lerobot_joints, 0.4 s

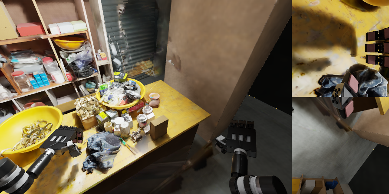R joints 97 -89 -99 -108 -61 48 32, 517 -474 145, 76 18 -62, 19 -98 -6, 117, tips -37 85 167, 69 210 227, 67 239 202, 64 257 170. L joints 51 46 141 103 10 -43 115, 569 388 76, 35 -79 -50, -71 -57 40, 73, tips -25 -97 158, -9 -171 180, -15 -194 155, -16 -212 127. Torso joints 80. Base. Camera 112 -4 816, 78 -2 -62, -3 -100 0
{"right_j1.pos": 97.3, "right_j2.pos": -88.7, "right_j3.pos": -98.5, "right_j4.pos": -107.8, "right_j5.pos": -61.2, "right_j6.pos": 47.8, "right_j7.pos": 32.2, "right_grip.pos": 100, "right_thumb_x.pos": -36.6, "right_thumb_y.pos": 84.6, "right_thumb_z.pos": 167.4, "right_index_x.pos": 68.8, "right_index_y.pos": 210.4, "right_index_z.pos": 226.9, "right_middle_x.pos": 66.7, "right_middle_y.pos": 238.6, "right_middle_z.pos": 202.5, "right_ring_x.pos": 64.3, "right_ring_y.pos": 257.4, "right_ring_z.pos": 169.9, "left_j1.pos": 51.0, "left_j2.pos": 45.7, "left_j3.pos": 140.6, "left_j4.pos": 103.4, "left_j5.pos": 10.0, "left_j6.pos": -42.7, "left_j7.pos": 115.3, "left_grip.pos": 60, "left_thumb_x.pos": -24.8, "left_thumb_y.pos": -97.3, "left_thumb_z.pos": 157.7, "left_index_x.pos": -8.9, "left_index_y.pos": -170.9, "left_index_z.pos": 179.6, "left_middle_x.pos": -15.4, "left_middle_y.pos": -193.6, "left_middle_z.pos": 155.2, "left_ring_x.pos": -15.6, "left_ring_y.pos": -212.0, "left_ring_z.pos": 126.5, "t1.pos": 79.9, "forward.pos": 0.0, "left.pos": 0.0, "turn_left.pos": 0.0}

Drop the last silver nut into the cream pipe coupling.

{"right_j1.pos": 97.3, "right_j2.pos": -88.7, "right_j3.pos": -98.5, "right_j4.pos": -107.8, "right_j5.pos": -61.2, "right_j6.pos": 47.8, "right_j7.pos": 32.2, "right_grip.pos": 100, "right_thumb_x.pos": -37.3, "right_thumb_y.pos": 84.7, "right_thumb_z.pos": 166.7, "right_index_x.pos": 67.9, "right_index_y.pos": 210.2, "right_index_z.pos": 226.8, "right_middle_x.pos": 66.6, "right_middle_y.pos": 238.6, "right_middle_z.pos": 202.4, "right_ring_x.pos": 63.6, "right_ring_y.pos": 257.2, "right_ring_z.pos": 169.9, "left_j1.pos": 37.1, "left_j2.pos": 44.2, "left_j3.pos": 156.6, "left_j4.pos": 91.3, "left_j5.pos": 10.4, "left_j6.pos": -25.0, "left_j7.pos": 106.1, "left_grip.pos": 60, "left_thumb_x.pos": -24.9, "left_thumb_y.pos": -97.4, "left_thumb_z.pos": 157.6, "left_index_x.pos": -8.5, "left_index_y.pos": -170.1, "left_index_z.pos": 178.9, "left_middle_x.pos": -15.3, "left_middle_y.pos": -193.8, "left_middle_z.pos": 155.3, "left_ring_x.pos": -15.5, "left_ring_y.pos": -211.5, "left_ring_z.pos": 126.1, "t1.pos": 79.9, "forward.pos": 0.0, "left.pos": 0.0, "turn_left.pos": -0.1}
